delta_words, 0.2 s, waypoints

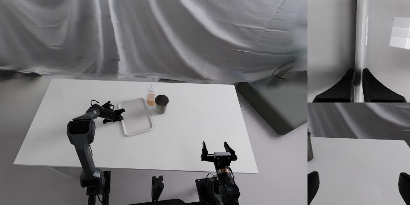R 313 833 291, 0 23 97, 100 -1 0, 99. L -202 1015 531, 47 85 23, 82 -52 26, 10. Camera 1033, 1 84 54, 100 -1 0

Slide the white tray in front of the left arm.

R left 12 up 31 away 16 tipnear 5 ccw 3 L left 19 up 8 near 3 tipaway 0 close 10
